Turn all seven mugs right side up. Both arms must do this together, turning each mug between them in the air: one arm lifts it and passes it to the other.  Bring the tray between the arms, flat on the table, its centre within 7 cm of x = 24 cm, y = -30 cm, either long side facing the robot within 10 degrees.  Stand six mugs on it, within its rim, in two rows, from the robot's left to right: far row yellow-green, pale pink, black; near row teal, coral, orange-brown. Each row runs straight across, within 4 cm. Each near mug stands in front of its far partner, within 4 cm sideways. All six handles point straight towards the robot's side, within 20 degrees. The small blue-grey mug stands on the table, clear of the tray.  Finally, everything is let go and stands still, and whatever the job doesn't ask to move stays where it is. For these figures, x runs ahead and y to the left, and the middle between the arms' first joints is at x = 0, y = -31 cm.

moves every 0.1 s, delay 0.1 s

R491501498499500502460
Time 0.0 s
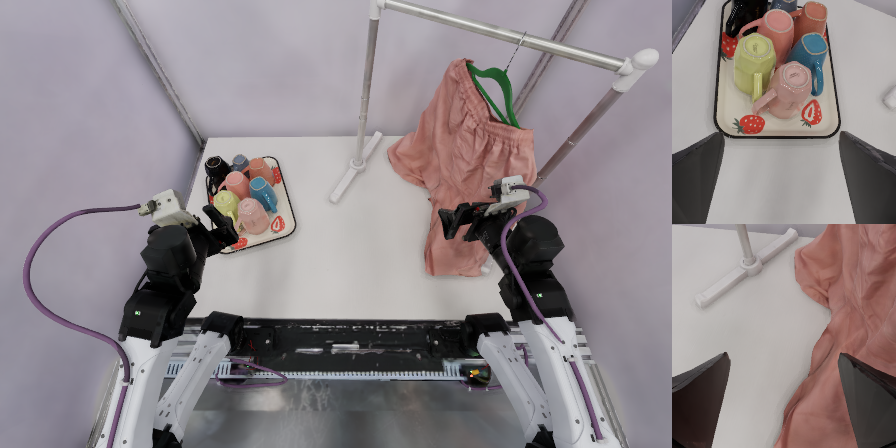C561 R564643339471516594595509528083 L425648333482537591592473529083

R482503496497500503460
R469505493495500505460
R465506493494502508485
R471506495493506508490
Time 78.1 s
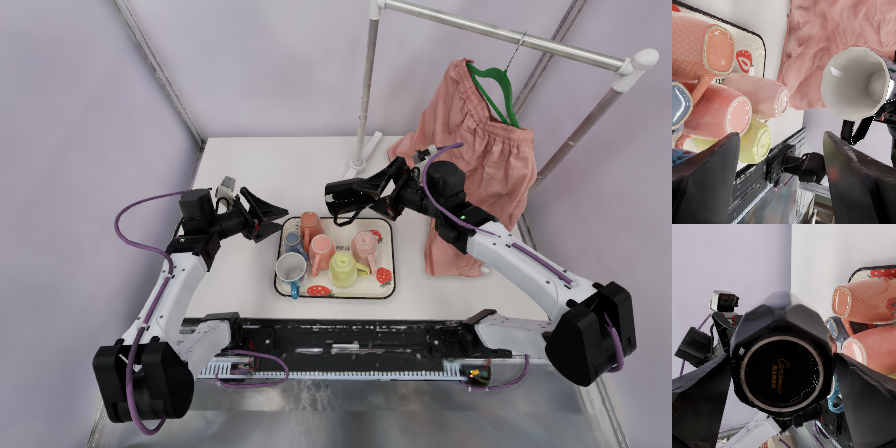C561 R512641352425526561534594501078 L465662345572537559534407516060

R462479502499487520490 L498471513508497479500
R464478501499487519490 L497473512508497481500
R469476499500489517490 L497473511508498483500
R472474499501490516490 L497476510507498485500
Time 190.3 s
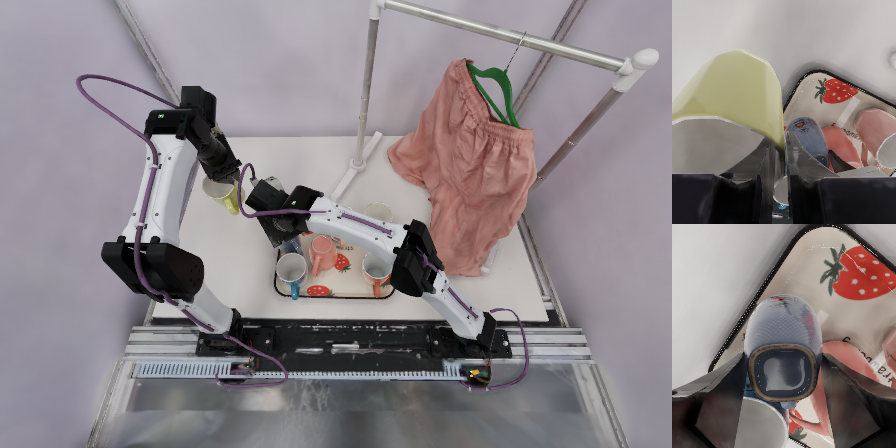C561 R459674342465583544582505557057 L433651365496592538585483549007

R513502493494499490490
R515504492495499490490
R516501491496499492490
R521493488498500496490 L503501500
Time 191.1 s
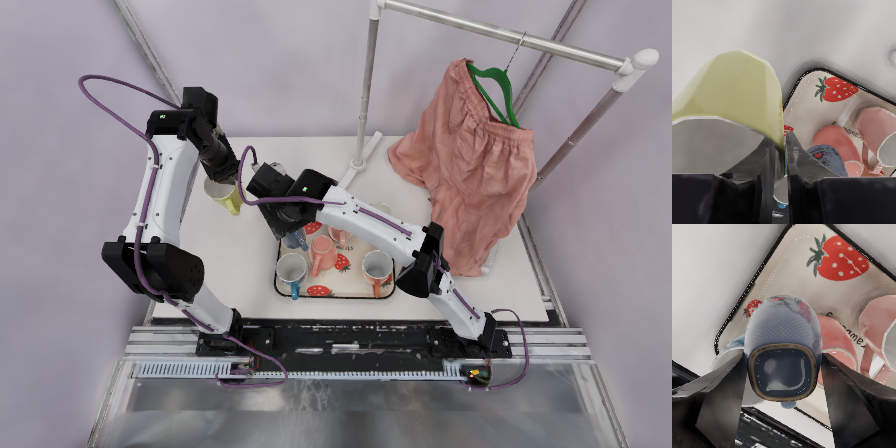C561 R466659339464582544582505557057 L434652365497593538586483548007

R508480498502501512490 L533504494498509501494
R506493499500501512490 L535506492496509501494
R506504501498501512490 L533507491496508502494
R514511499496501511490 L539508490495509502494
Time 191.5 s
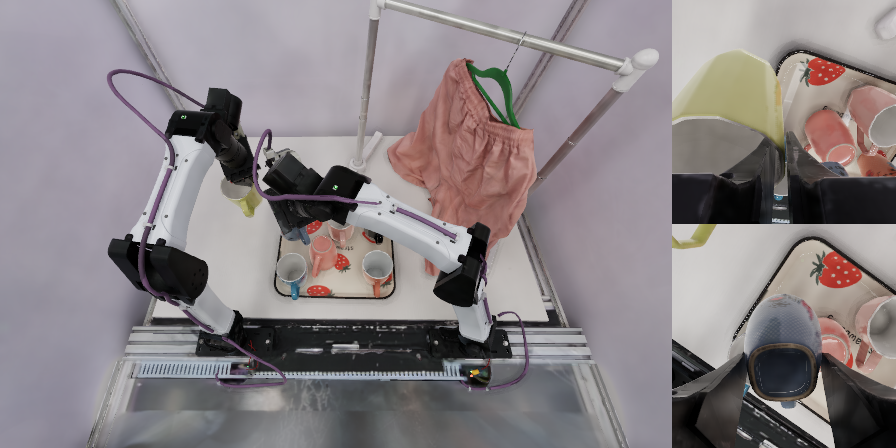C561 R471648336454574549581514556057 L445652363502593537591483538007

R519500499496502516490 L544510488494511503494
R519489499497502521490 L545512488493511503494
R519487497497502523490 L541513491492510504494
R521486496497502525490 L539516494492509505494
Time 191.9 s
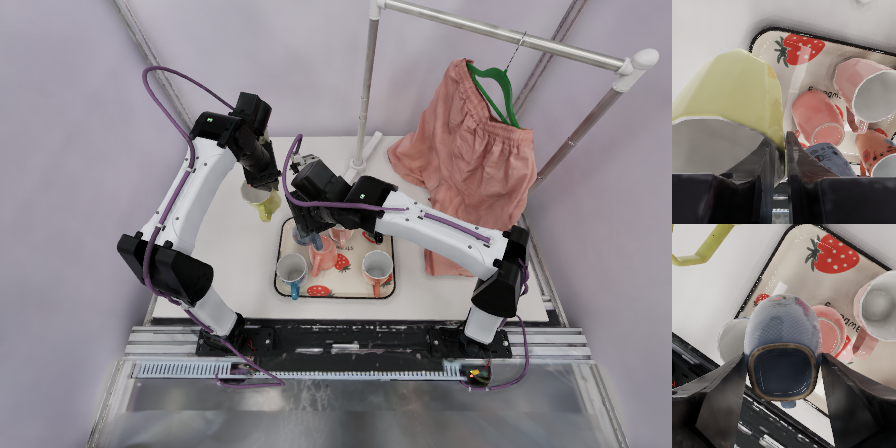C561 R480649335448570549582523553057 L459653359507594534596484525007

R523489495496501527490 L539517496492509505494
R516495496496500522490 L528515497493506505494
R515494496496500522490 L521525500491504506494
R513492496496500523490 L515533503489503508494
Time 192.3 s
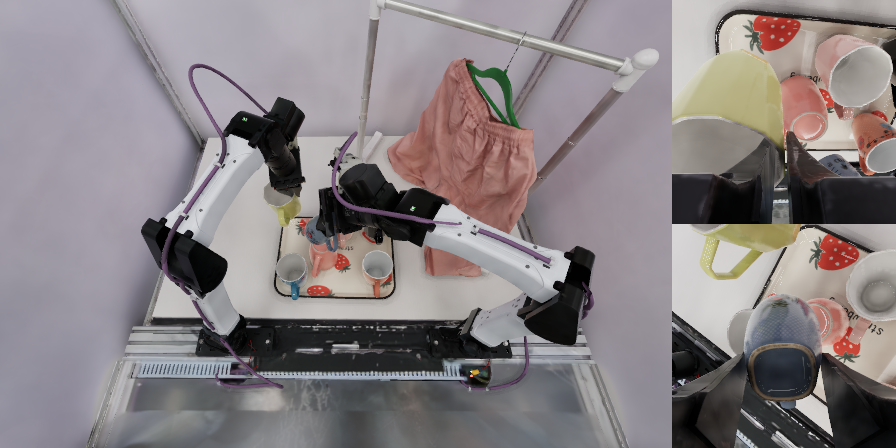C561 R492644333438559551578541548057 L471657358508596528598487515007

R514498494496499521490 L512536504488502508494
R519496494496499521490 L511542504488502509494
R518491494497499523490 L507544503489501508494
R516493493496498522490 L504541503491500507494
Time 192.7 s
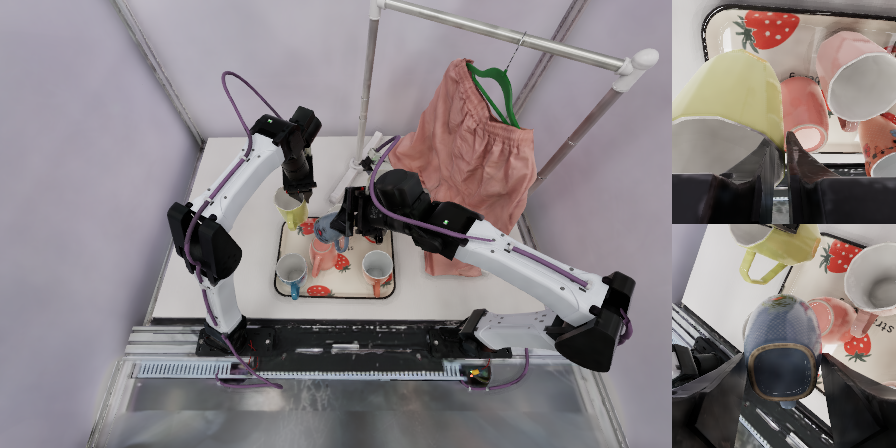C561 R501642331430548553571555544057 L474667359504598518599494513007

R521492492496499523490 L501544502493499506494
R524491491496498525490 L499549500494499505494
R517495492496497520490 L498541498495499505494
R519493491496497522490 L499534499497500504494
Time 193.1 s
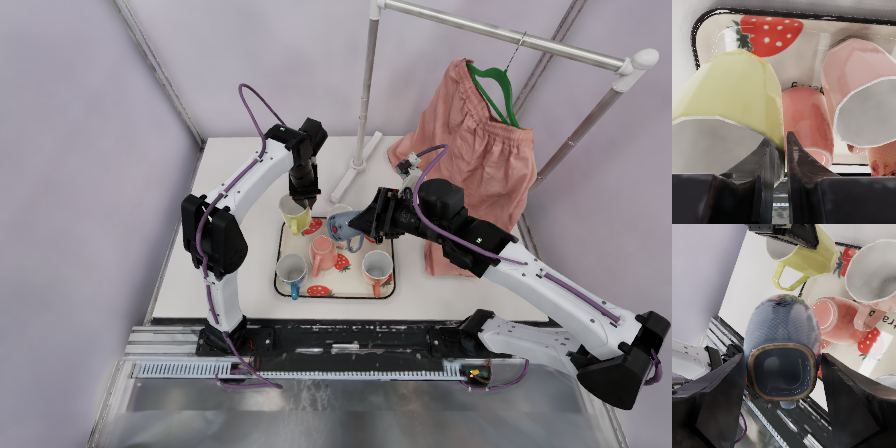C561 R512639330425534556560570539057 L475678360501599513599497513007

R519490490496496524490 L500528502498500503494
R515498491496496519490 L499524501498499503494
R521495491496497521490 L498522498497499504494
R521490489497495523490 L497522497497500504494
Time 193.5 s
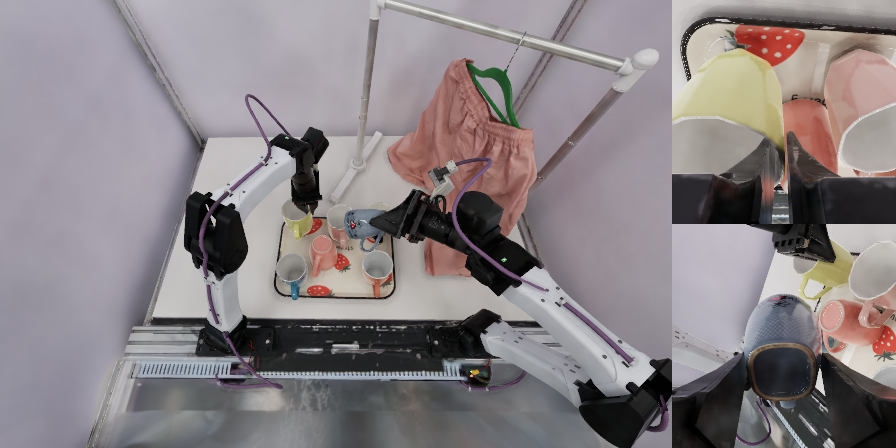C561 R522636328422520559547581535057 L476684360502599514599496513007

R516497490497494519490 L497520496497500504494
R522495491496496520490 L496521495496500504494
R522492487497494522490 L496520496496500504494
R517496488497493518490 L496517496497500504494
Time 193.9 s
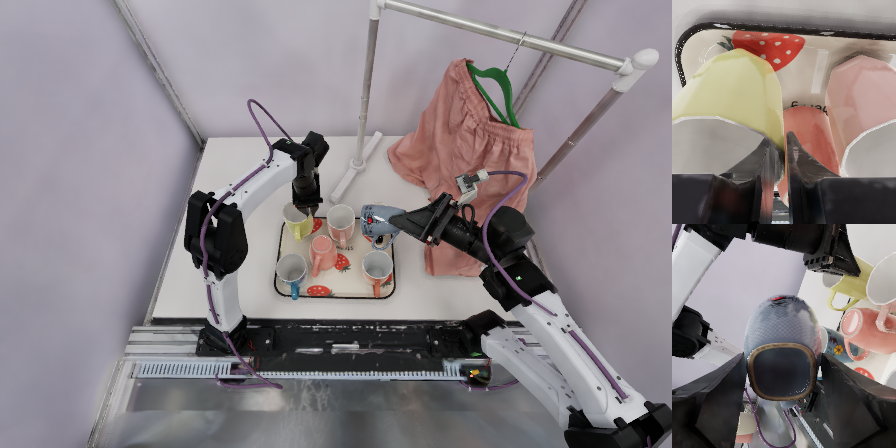C561 R531632326422504562531589533057 L476687361502599514599496513007

R523498490495495519490 L496515495496500504494
R524493486496493521490 L496513495496500505494
R519498488496492517490 L496511495496500505494
R520500490495494516490 L496511495496500505494
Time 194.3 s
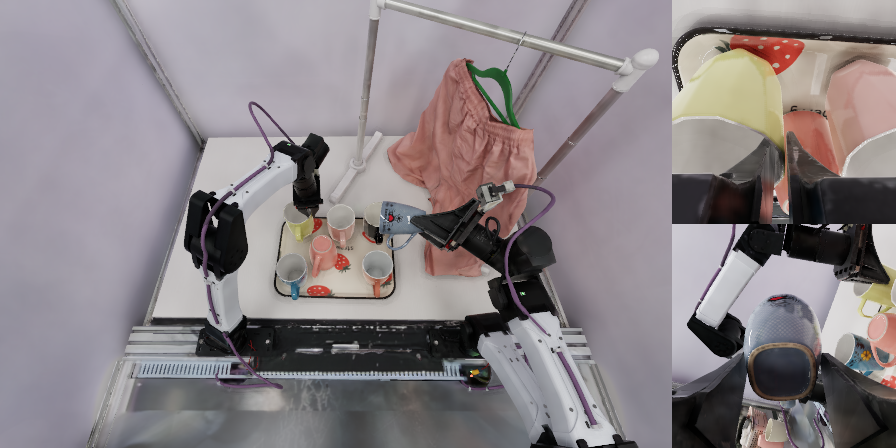C561 R541629324425489565514594532057 L476688361502599515599496513007

R515498488496492516490 L495510495496500505494
R501503489495488512490 L496510495496500504494
R488507495494485507490 L496507495497500503494
R467511498493479502490 L498503496498500502494
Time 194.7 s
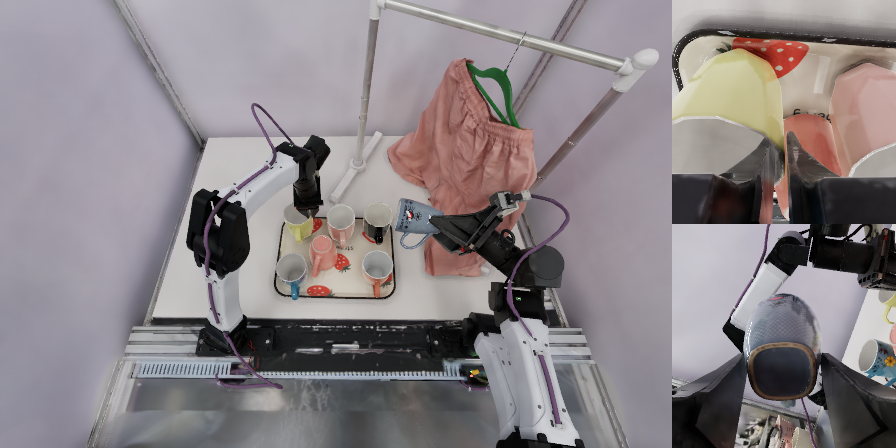C561 R547627322426478564499595532057 L476691361500599513599498513007

R457518503492478499490 L498500496
R460518507492482497490 L498500496
R461513510496485496490 L498500497
R462507512500487496490 L498500498
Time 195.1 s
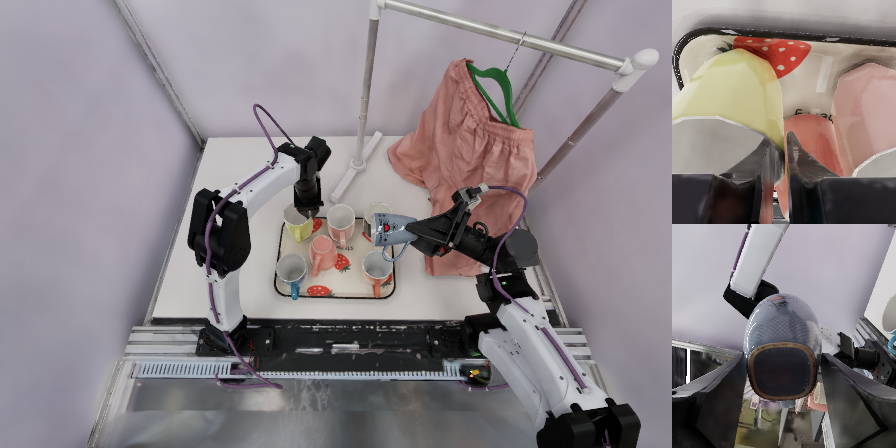C561 R535631321412484545492598519057 L475691360499599513599499513007

R463506511501487497490
R465509510501488497490 L499500499499499500518
R469508508502489497490 L500500500500499500518
R480503506504493499490 L500489500500499500516
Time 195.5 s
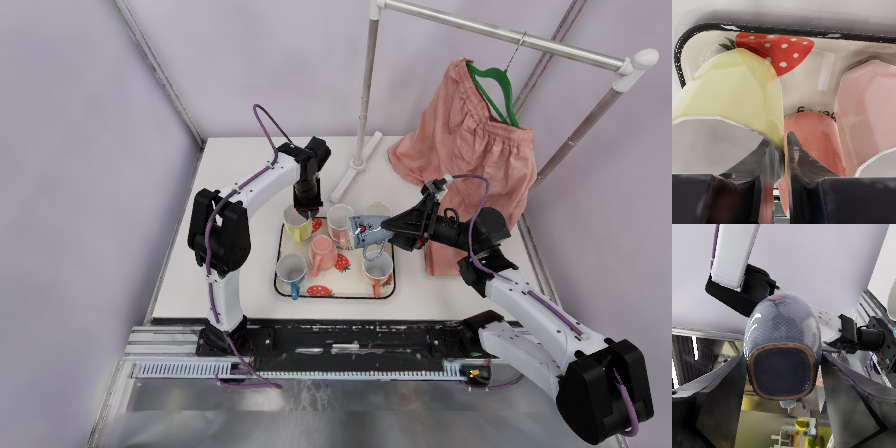C561 R523634324406490532494599512057 L475691360498599512599500513015

R489499504505496500490 L501479502
R497500503505499500490 L502464501501500498500
R498501503504499500490 L504453501502500497500
R499502504503499499490 L502460498501500497500
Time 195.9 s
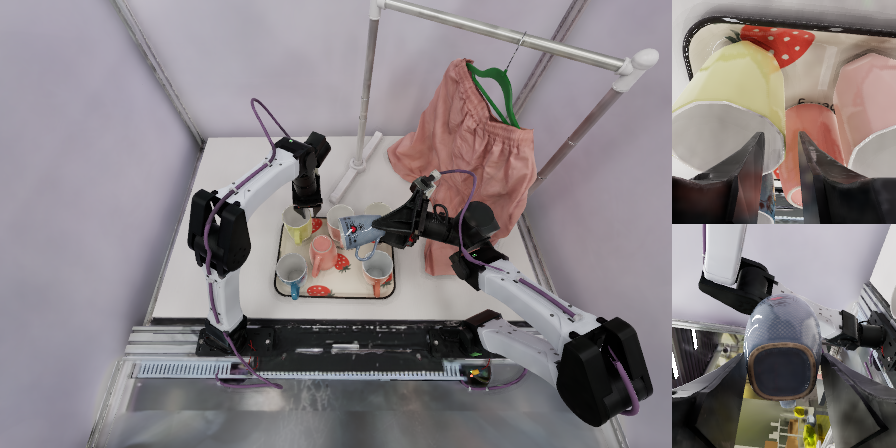C561 R520634325405490528494599513057 L475685360498599512599500514024

R499502503 L503468491501501493500
R499502503 L504476485501501489500
R499503501 L508474479504501482500
R499502499 L512469476506501476500
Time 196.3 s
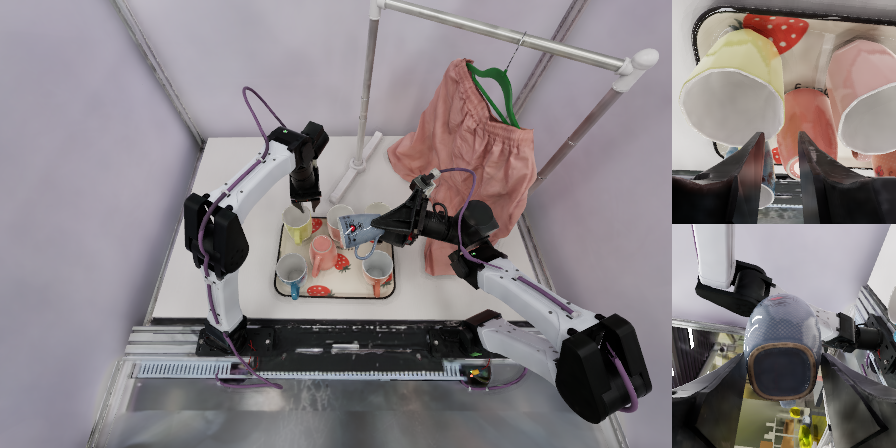C561 R519634326405490528494599515057 L475678358501599512599498514024

L517466477509501471500
L521465482511501468500
L522467485511501467536
L522468486511502467536
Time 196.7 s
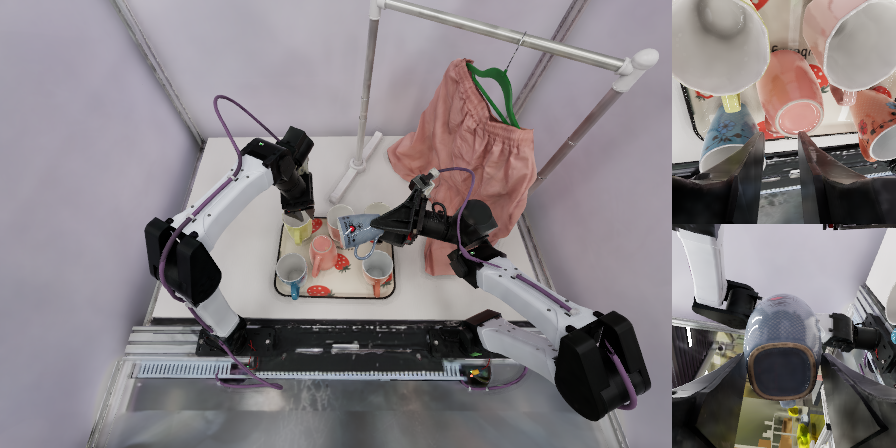C561 R519635326404490527494599515057 L476670347520596517597477512029

L524467487511502466526
L524466487511502466500
L524463486511502465500
L524462486512503465500
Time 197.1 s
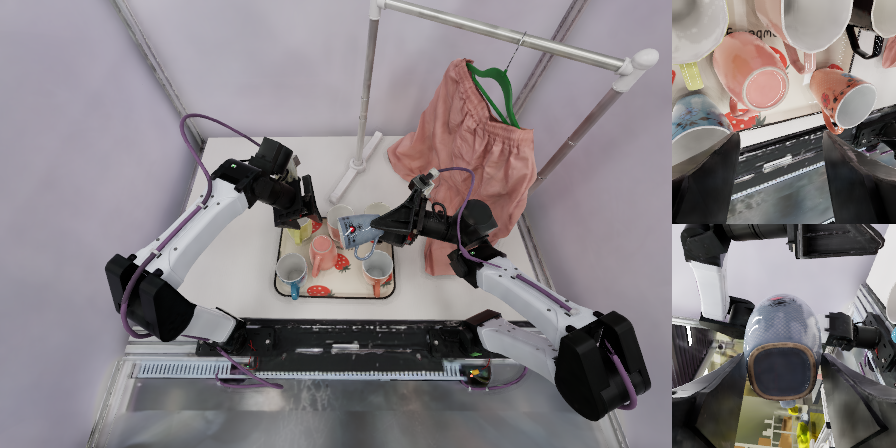C561 R519635326404490527494599515057 L480664340544587524588453510060

L524460485512503465500
L524459485512504466500
L524457485512504466500
L522457485512504466500
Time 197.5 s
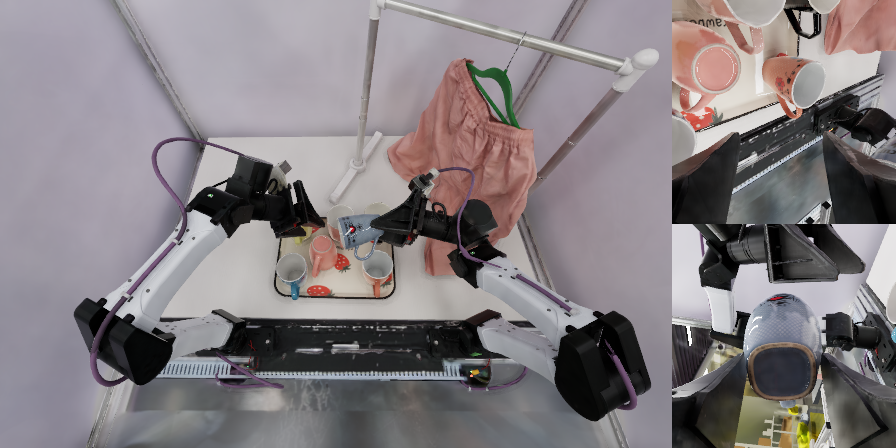C561 R519635326404490527494599515057 L484657333564570531572431506060

L521457483512504466500
L520455482513504466500
L519453482514504466500
L519453482514505467500
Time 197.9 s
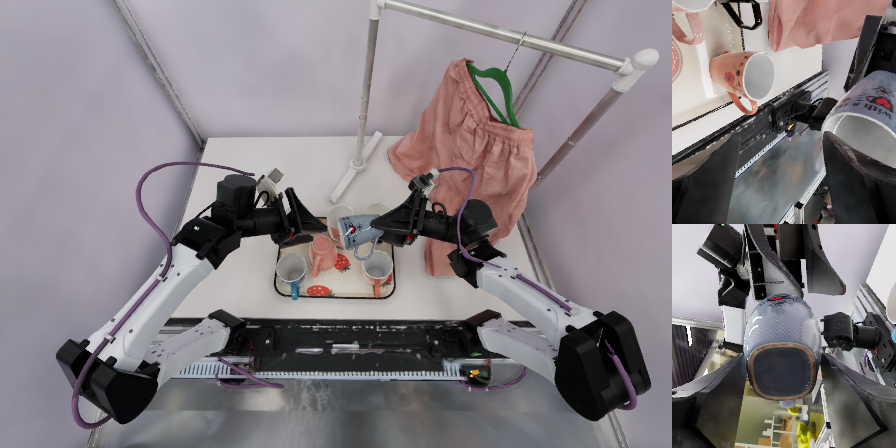C561 R519635326404490527494599515057 L488650327579549536552414502060

L516459487512505473500
L515462488511506477500
L513465489510506480500
L511469488510505482500
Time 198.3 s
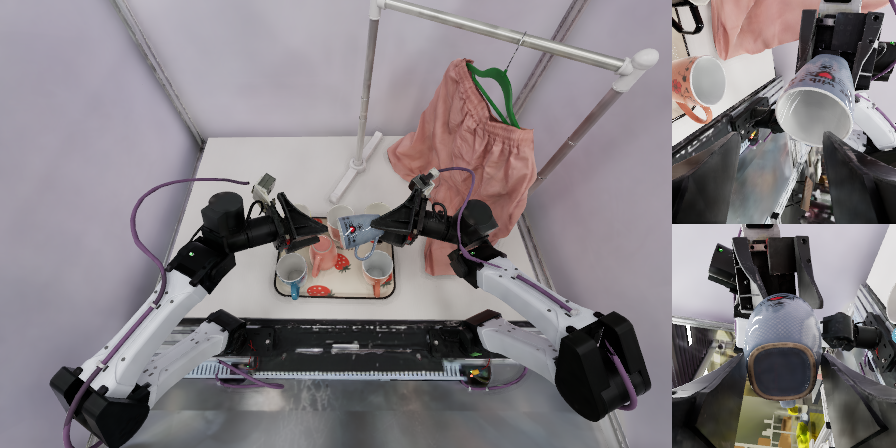C561 R519634325404490527494599516057 L491642323588527540532405495060

L510473487509505484500
L508474489509505485500
L506474491510504486500
L505477493509503488500
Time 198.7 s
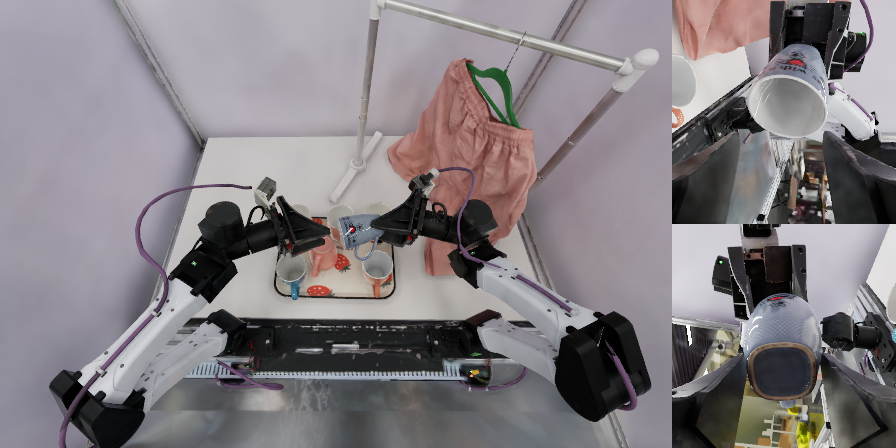C561 R519634325404490527494599516057 L494639320591516539520402493060

L505477491509503488500
L505480492509503489500
L504483495508502491500
L503485497508501494500
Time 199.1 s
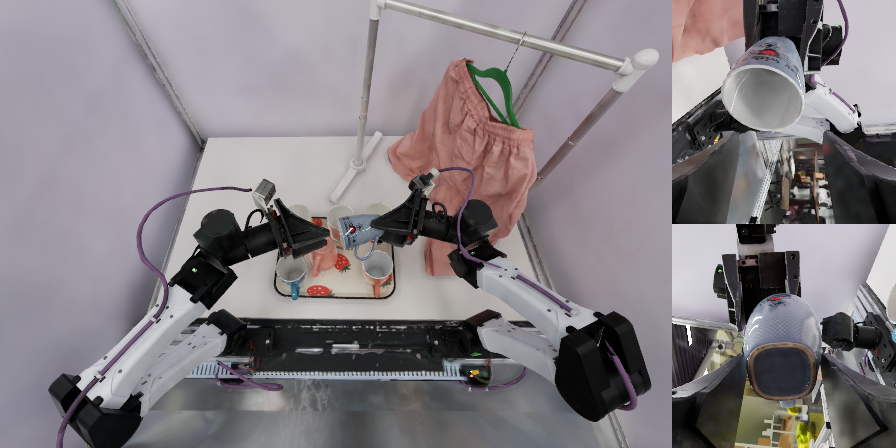C561 R519634325404490527494599516057 L495635317592508538512401490060

L502486499507501495500
L501487498507501496500
L501488499507502496500
L501488498507502496500
